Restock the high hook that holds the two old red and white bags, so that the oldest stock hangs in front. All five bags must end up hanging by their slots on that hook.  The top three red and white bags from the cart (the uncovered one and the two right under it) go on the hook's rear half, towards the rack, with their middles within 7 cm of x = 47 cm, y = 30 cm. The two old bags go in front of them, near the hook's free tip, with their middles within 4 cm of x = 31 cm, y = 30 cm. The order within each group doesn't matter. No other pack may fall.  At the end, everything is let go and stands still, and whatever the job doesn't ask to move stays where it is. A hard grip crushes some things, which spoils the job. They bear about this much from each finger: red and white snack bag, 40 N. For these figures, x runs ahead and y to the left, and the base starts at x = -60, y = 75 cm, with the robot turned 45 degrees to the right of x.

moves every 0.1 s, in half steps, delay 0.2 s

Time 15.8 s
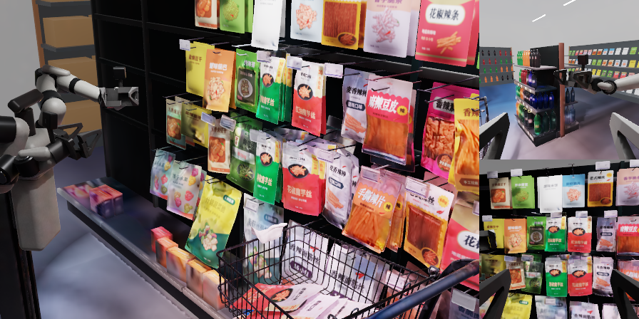C520 R395608624562467571575499434089e280609618 L395606712504471404400502495089e309609792

R502482502e501480492 L502478500e503480508
R502488500e499490494 L502490500e503492506
R502494498e499494494 L504496500e503496506
R502494498e499496494 L504496500e503496506
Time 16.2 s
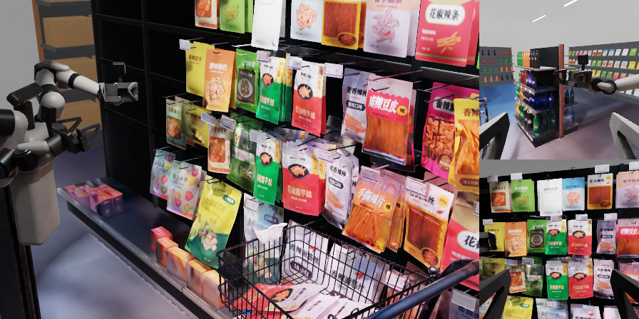C520 R395606624563466570575502434089e280606618 L395604712505471404400500495089e309605792

R502494498 L504498500
R502494498
hold
hold
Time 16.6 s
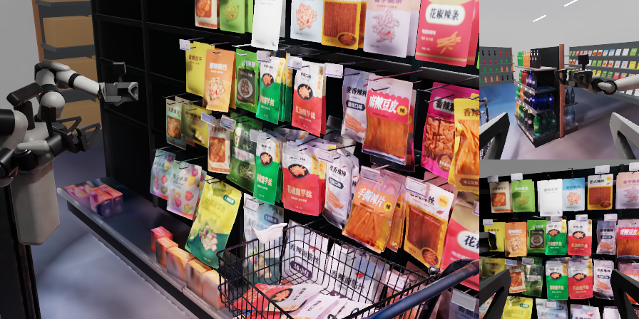C520 R395606624562466571575501434089e280606617 L395604712505471404400500495089e309605792

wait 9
B505499505
B510498510
B515497515
B518496516
B519496517
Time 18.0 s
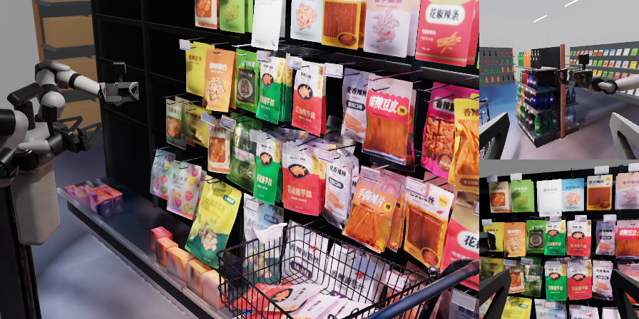C520 R398606624562466571576501434089e283606617 L396604712506471404400501494089e310605792

B519496518
B519496517
B519496517
B519496517
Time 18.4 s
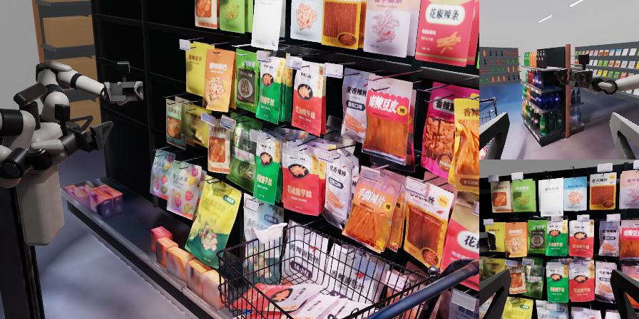C520 R405606626559466573578501437089e291606614 L401604714510471405401501490089e311605790

B519495517
B519495518
B518495518
B519496518
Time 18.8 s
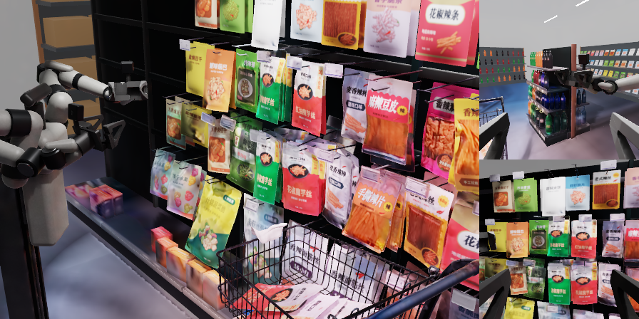C520 R413606628557466575580501440089e299606612 L405604716513471405401501486089e313605789

B518496517
B519496517
B519496517
B519495517
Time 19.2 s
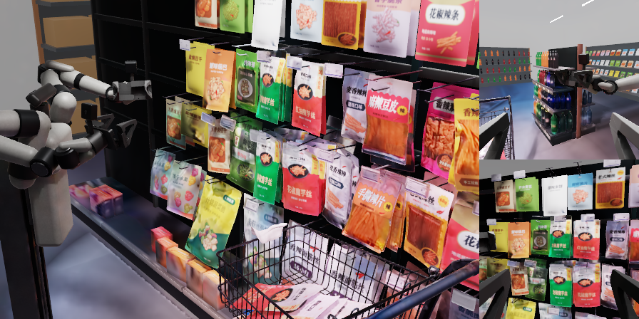C520 R420606631554466577582501443089e307606610 L409604718517471406402501483089e314605787

B519495517
B519495517
B519496518
B519496518
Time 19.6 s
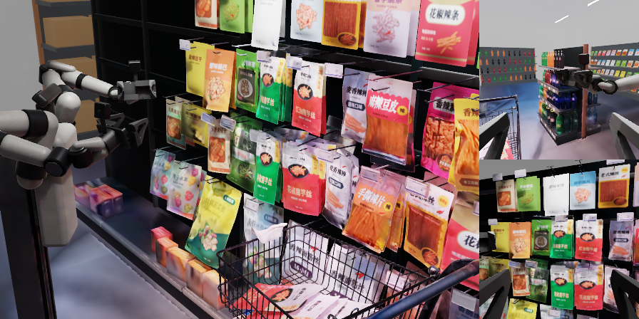C520 R428606633551466579584501446089e315606609 L413604720520471406402501479089e316605786

B519496518
B518496517
B518495517
B518495517
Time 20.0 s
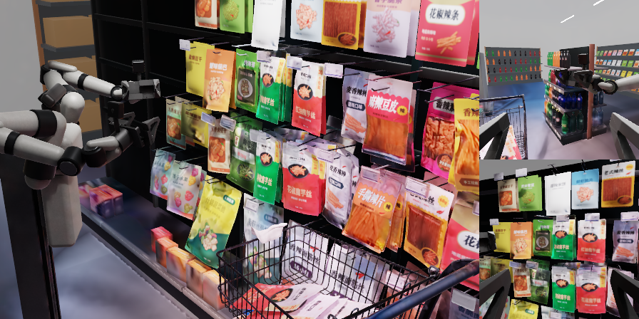C520 R435606636548466581586501450089e323606607 L417604722524471407403501475089e318605785

B519495517
B519496517
B519496517
B519496517
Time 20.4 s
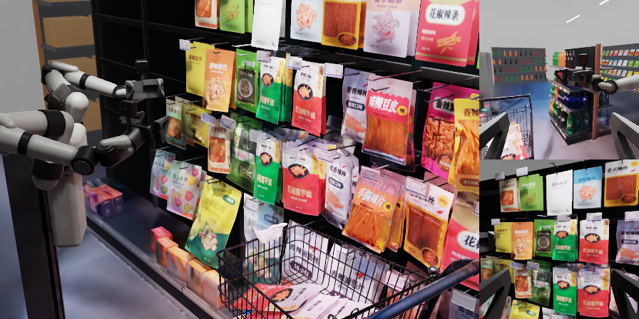C520 R442606639545466583588501453089e332606606 L421604725527471408404501472089e319605783

B519496517
B519496518
B519496518
B519497518
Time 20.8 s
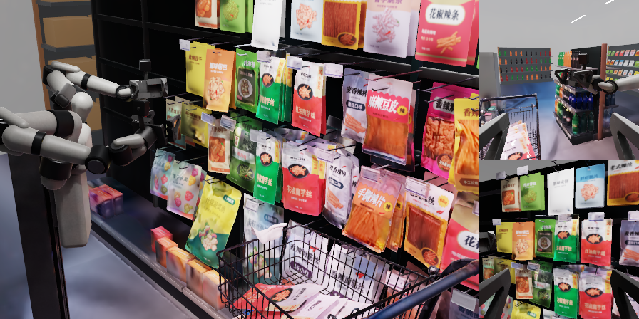C520 R449606642542466584590501456089e340606605 L425604727530471409405501468089e321605782

B519497517
B519497517
B519497517
B519497517
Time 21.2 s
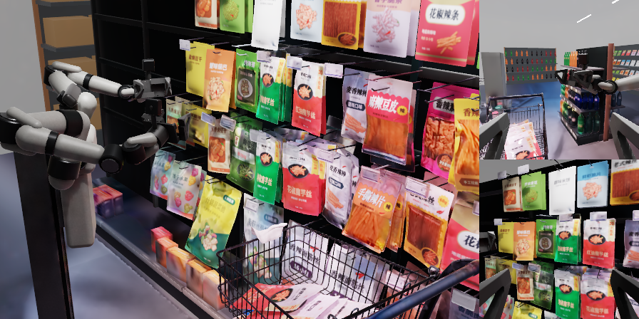C520 R456606646538466586591501460089e348606605 L429604730534471410406501465089e323605780

B519497517
B519498517
B519498517
B519498517
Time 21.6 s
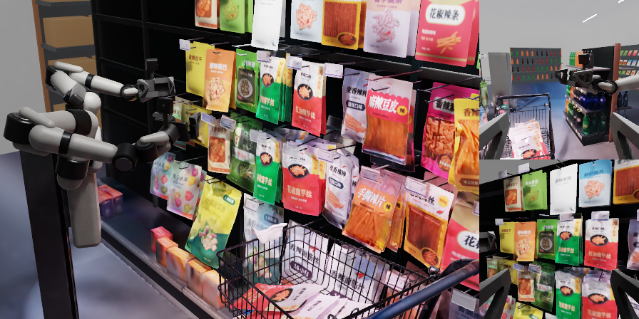C520 R463606650535466587593501463089e357606605 L433604732537471412408501461089e325605779

B519497517
B519497518
B519497517
B519497517
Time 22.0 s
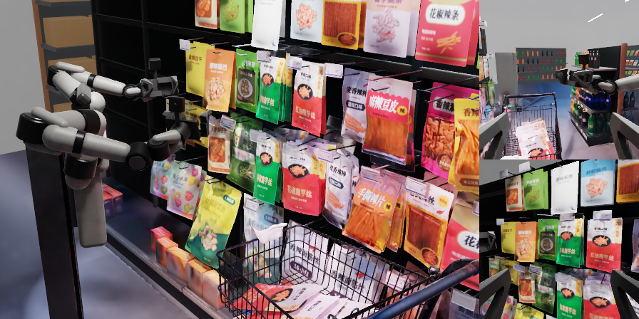C520 R469606654532466589594501466089e365606605 L436604735540471413409501458089e327605778

B520497517
B520497517
B520497518
B519497518
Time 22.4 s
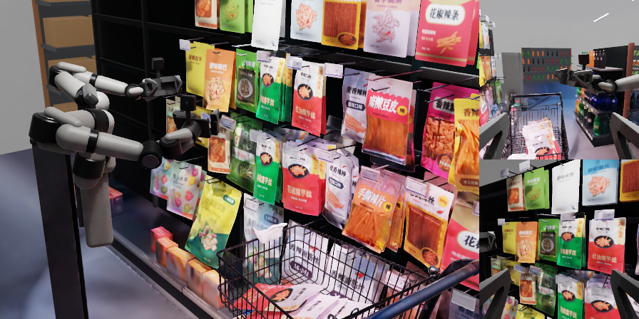C520 R476606658529466590595501470089e373606606 L440604738543471415411501455089e329605777

B519497518
B519497517
B519497517
B519497517
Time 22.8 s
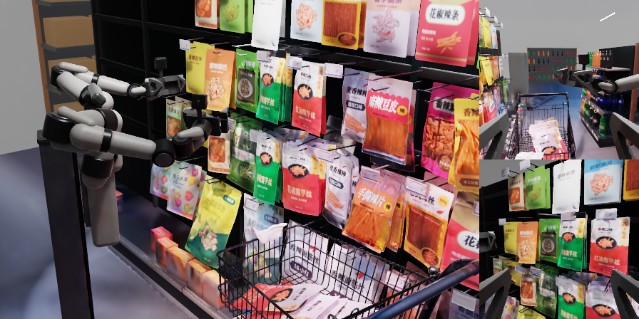C520 R482606663525466591596501474089e382606606 L443604742547471416413501451089e331605776

B519497517
B519497517
B520498517
B520498517
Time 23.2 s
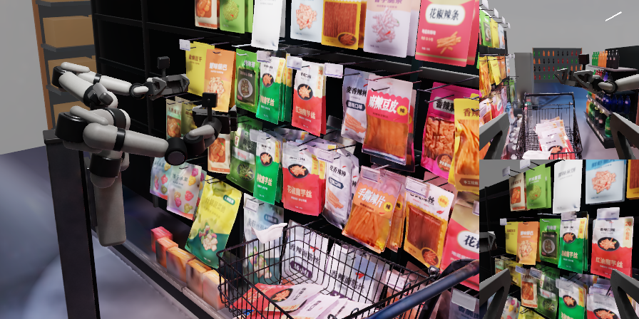C520 R488606667522466592597501477089e390606607 L446604745550471418415501448089e333605775

B520497517
B519497518
B519497518
B519497517
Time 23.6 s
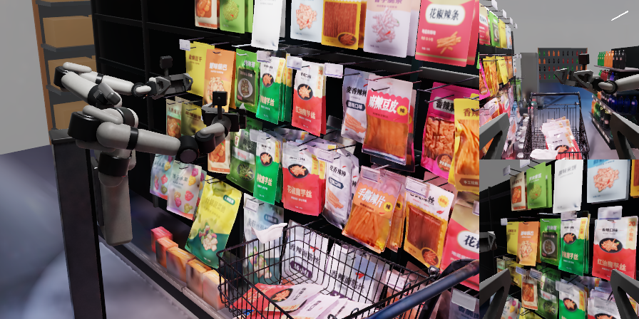C520 R494606673519466592598501481089e398606609 L449604748553471420417501445089e335605775

B519497517
B519497517
B519497517
B519497517
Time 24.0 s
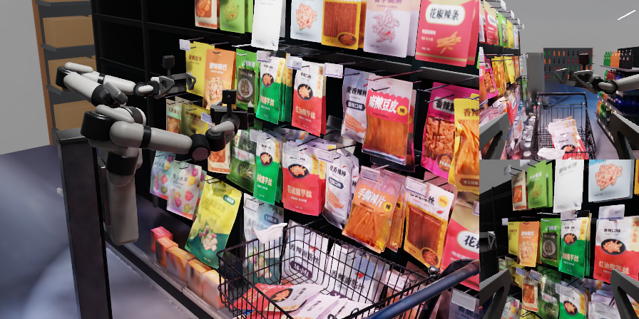C520 R500606678515466593599501484089e406606611 L452604752556471422419501442089e337605774

B520497517
B520497517
B520497518
B519497518
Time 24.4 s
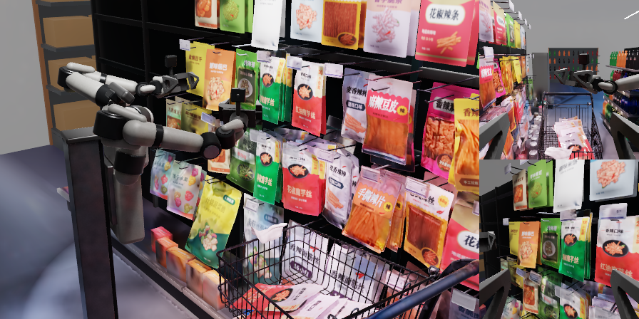C520 R505606683512466593599501488089e414606613 L455604755558471424421501439089e339605773

B519497517
B519497517
B519497517
B520497517
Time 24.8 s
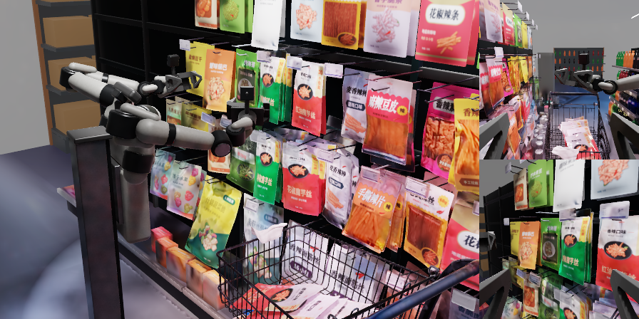C520 R511606689508466594600501492089e422606615 L458604759561471426423501436089e341605773

B520497518
B520497518
B519497518
B519497517
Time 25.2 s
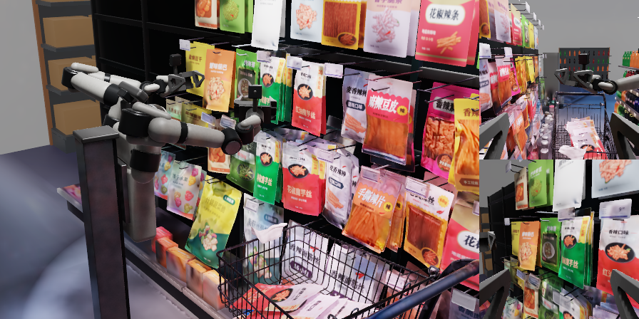C520 R516606695505466594600501495089e430606618 L460604763564471429426501433089e343605772

B519497517
B519497517
B519497517
B519497517
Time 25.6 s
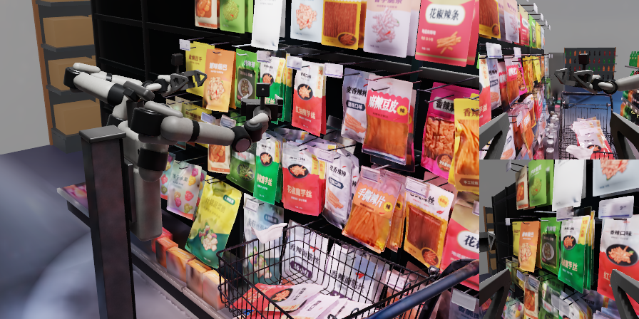C520 R521606701501466594600501499089e438606621 L463604767567471431428501430089e345605772

B519497517
B518494512
B517492507
B516490503
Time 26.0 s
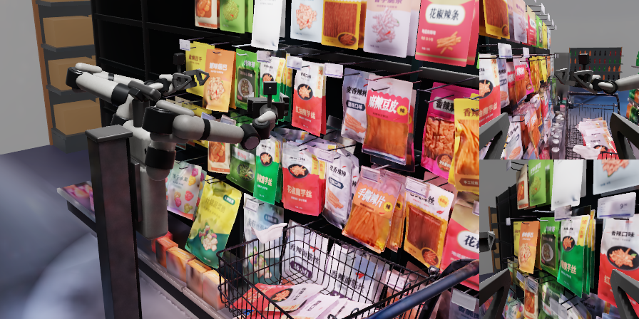C520 R525606707498466594600501503089e445606623 L465604771569471434431501428089e348605771

B516489501
B515489501
B515488500
B515488500
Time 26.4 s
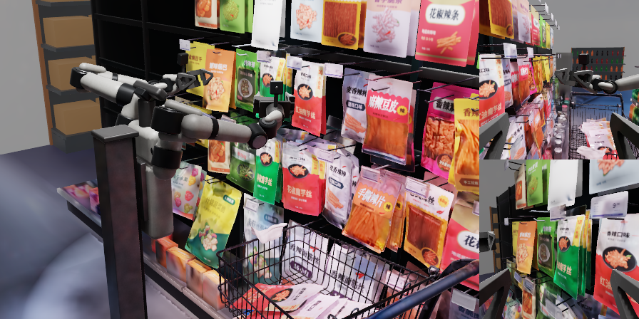C520 R530606708497466594600501503089e451606624 L470604771569471434431501428089e352605771

B515488500
B515488500
B515489500
B515489500
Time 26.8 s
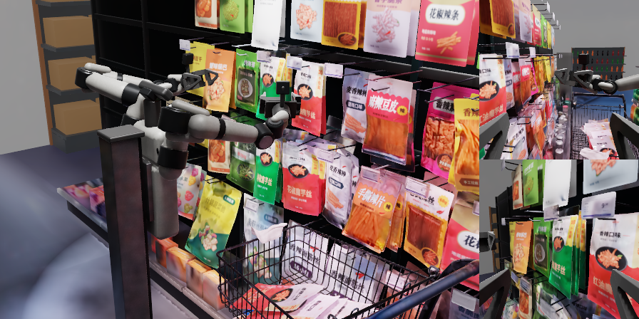C520 R535606707497466594600501503089e456606624 L475604771569471434431501428089e357605771

B515489500
B515489500
B515488500
B515488500
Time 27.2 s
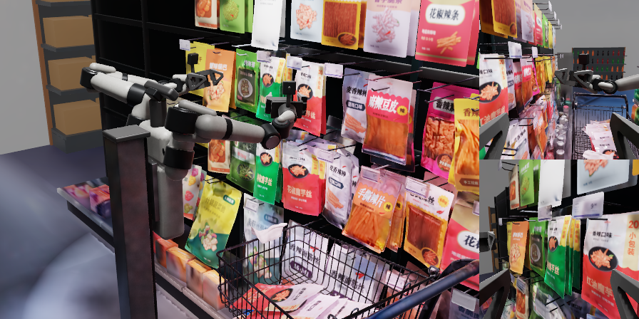C520 R540606707497466594600501503089e461606623 L479604771569471434431501428089e362605770

B515488500
B515488500
B515489500
B515489500
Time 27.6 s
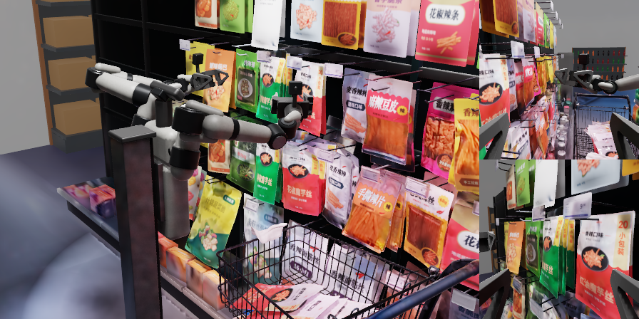C520 R545606706497466594600501503089e466606623 L484604770569471434431501428089e367605770

B511492500
B507495500
hold
hold
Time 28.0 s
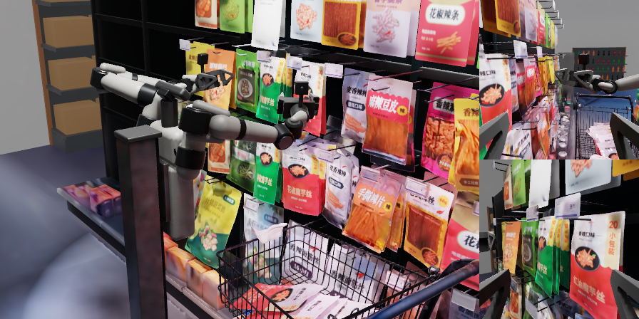C520 R549606706497466594600501503089e470606622 L489604770569471434431501428089e371605770

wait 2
R509506512
R519514521497498500500
R543532547493492500492
R564548565491490498492
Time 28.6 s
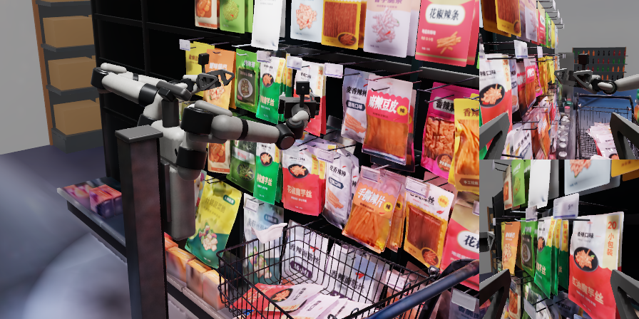C520 R550606708496467594600500504089e475607623 L489604770569471434431501428089e371605770

R573560579492488501489
R574564582490488503494
R574564582489488502490
R574566585489486502494
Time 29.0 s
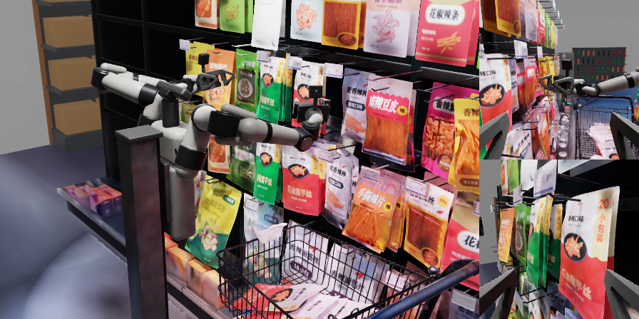C520 R564616722489473596599498511075e495612628 L489604770569471434431501428089e371605770

R554550582493490502494
R532532581496492505500
R504508575498494503500
R493488570
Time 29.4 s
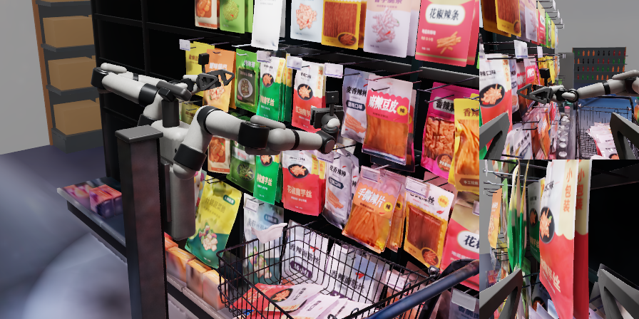C520 R575627737482479596598500518066e512621635 L489604770569471434431501428089e371605770

R480482560500500500492
R476480549500500500492
R473486543500498500486
R475490537499498502491
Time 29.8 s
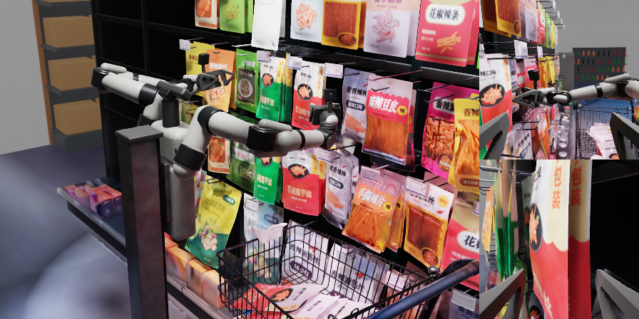C520 R574624749483479596598500518058e518624639 L489604770569471434431501428089e371605770

R483494527499498502484
R487494518498498499484
R494498508497500500484
R495498504499500502484
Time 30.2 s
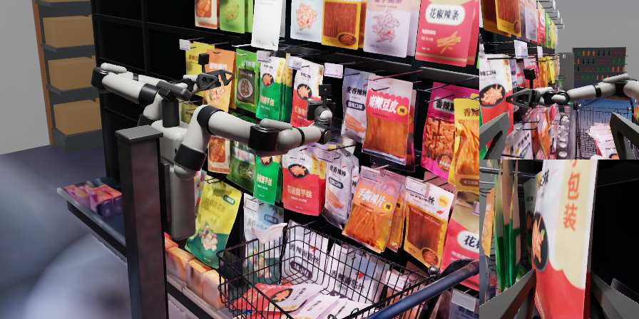C520 R571623754482479596598500518034e519624641 L489604770569471434431501428089e371605770

R496498502500500500484
R499498502500500500484
R499498502499500502484
R499498502499500502492
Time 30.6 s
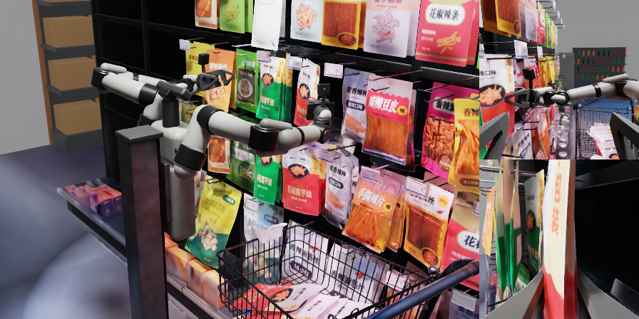C520 R570623754482479596598500519025e519624641 L489604770569471434431501428089e371605770

R499498502500500500492
R499498502500500500492
hold
hold
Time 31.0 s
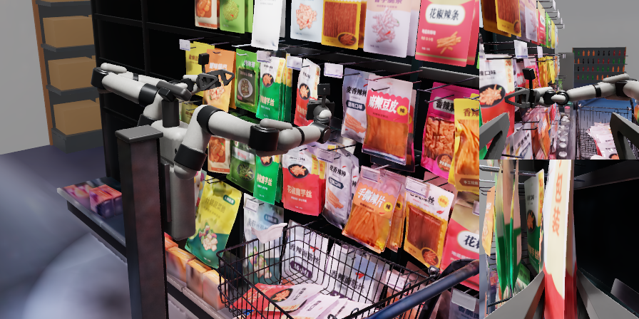C520 R570623754482479596598500518024e519624641 L489604770569471434431501428089e371605770

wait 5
R501496498
R501494496497500500490
R503492490494498498490
R502492487492498497490
R505490484492498497490
R506488482492498497490
R498488476492498497490
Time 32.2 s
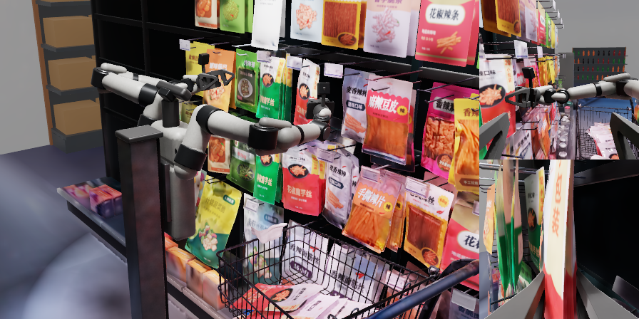C520 R570623754481483597598502519024e518623640 L489604770569471434431501428089e371605770

R490486473495500496490
R473490463498504496490
R457494461501504496490
R453498465508508496490
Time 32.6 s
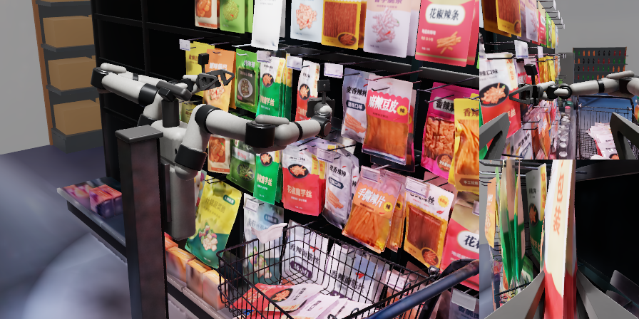C520 R568622750481488598598500519024e514620638 L489604770570471434431501427089e371605769

R463502470514512495490
R473502480511508496490
R484502485508506496490
R494500491504504498523
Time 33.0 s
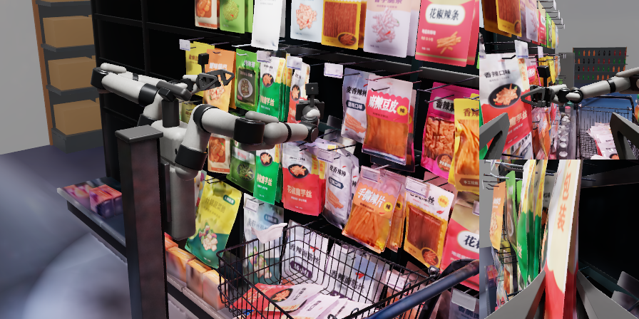C520 R559622745486482597599497514024e507616633 L489604770570471434431501427089e371605769

R499498494503502500523
R502498494500500500517
R502498497
R501498496
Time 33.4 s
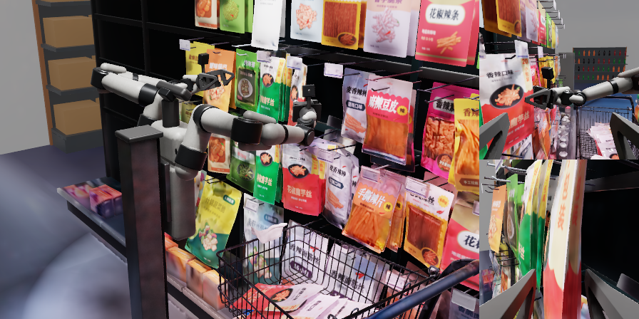C520 R558622745488480597599496512045e506616632 L489604770570471434431501427089e371605769

hold
hold
R500486500
R499474502
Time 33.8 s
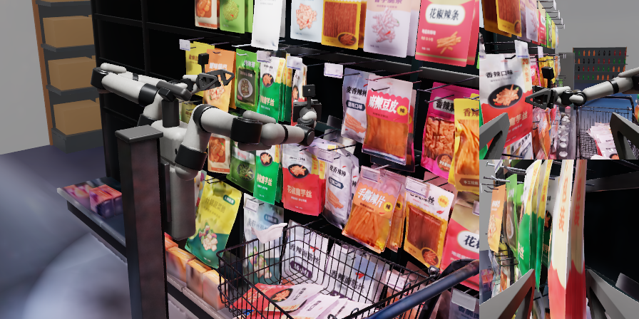C520 R558622744488480597599496512045e505616632 L489604770570471434431501427089e371605769

R499452502502500504500
R499434502
R496430502502500504495
R496434502502500504495
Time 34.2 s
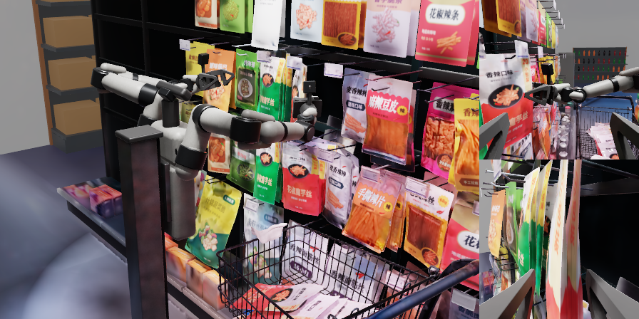C520 R558615745488479597599498512045e504615631 L489604770570471434431501427089e371605769

R500454500500500503484
R502468501502500501484
R506484499502500501484
R506492499500502500484
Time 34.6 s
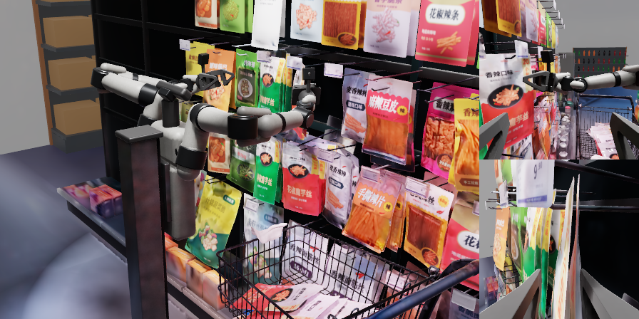C520 R557606745487478597599500513025e503613631 L489604770570471434431501427089e371605769

R503496500499502502486
R499496502500500500489
R500494500500500500490
R500494500500500500490
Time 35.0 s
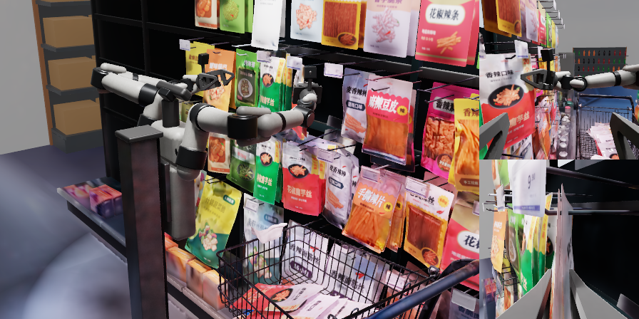C520 R558605745489478597599500512014e503613631 L489604770570471434431501427089e371605769

R500494500500500500495
R500494500500500500495
R500496500500500500495
R500496500
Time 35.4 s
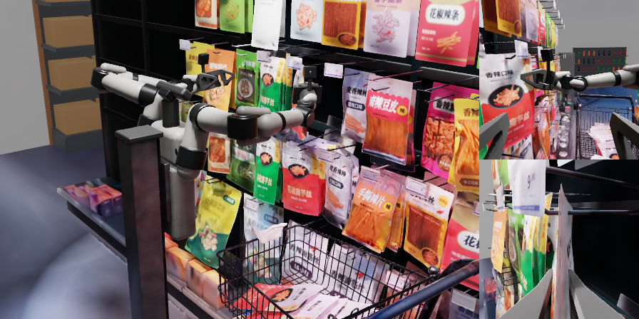C520 R558605745489478597599501512013e502612631 L489604770569471434431501427089e371605769

R500496500
R500496500
R499496502
R499496502
R500496500
R500494497497500500490
R499492494494500501490
R500488490490500503490
R501484486489500504490
R494484481490500507490
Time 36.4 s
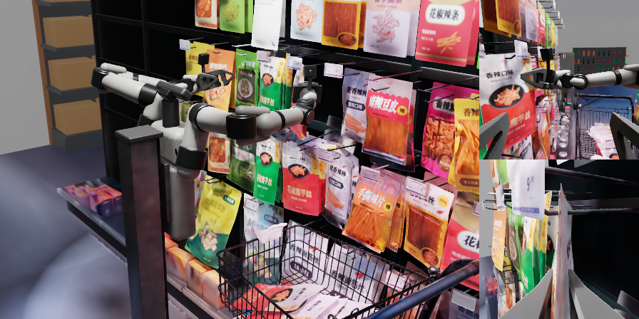C520 R558605744489482598599503511013e501612630 L489604770569471434431501428089e371605770

R489484477491500508490
R483486475490500510490
R479486477492500511490
R477484480492498511490
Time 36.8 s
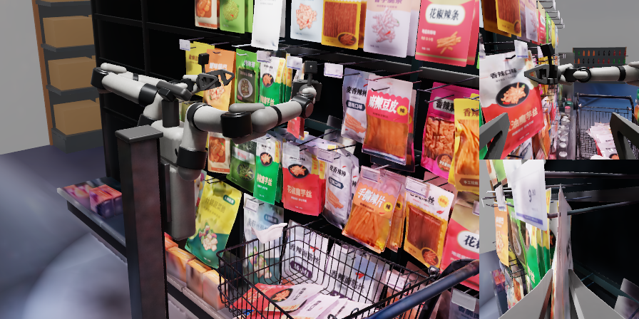C520 R557603741491490599599510510013e497610629 L489604770569471434431501427089e371605770

R480482483490498513490
R482480484490500513490
R482478484490500513490
R485478484496500509490
